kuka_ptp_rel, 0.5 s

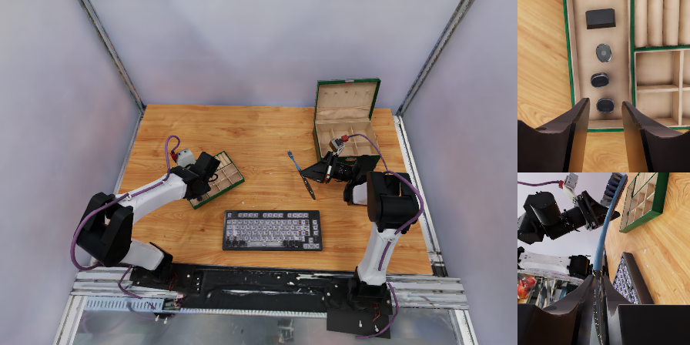R joints 2 118 46 77 -75 78, 356 -117 134, 22 98 2, 29 -4 -96, 8. L joints -25 81 46 -35 -35 -55, 283 257 63, 49 40 -77, 61 -80 -3, 31. Camera -146 -47 954, 50 9 -86, 13 -99 -3

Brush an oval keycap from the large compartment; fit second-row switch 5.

R: GRIP(0.0)
L: PTP_REL {A1 1.37, A2 1.18, A3 -1.26, A4 2.53, A5 -0.34, A6 -0.67}
L: GRIP(31.0)
